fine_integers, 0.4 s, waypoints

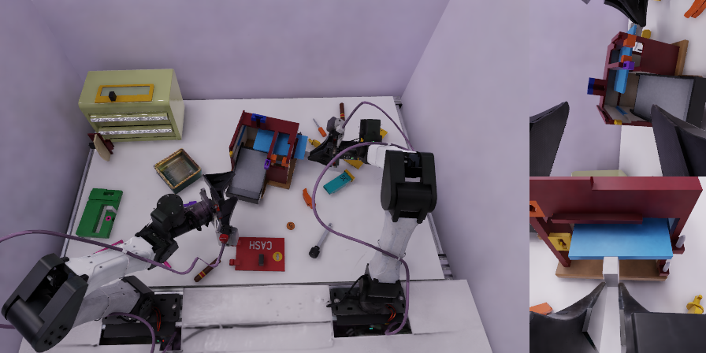R 436 -188 86, 24 95 -21, 97 -25 -1, 13. L 264 53 190, 46 -88 -9, -30 -6 -95, 86. Camera -156 -6 958, 51 -3 -86, -4 -100 1
43588,-18846,8625,-15678,-12044,-12606,1297,26393,5339,18953,-8492,20676,-20283,8629

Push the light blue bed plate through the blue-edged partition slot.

45004,-16846,8311,-16111,-12225,-12806,0,26393,5339,18954,-8480,20664,-20292,8678
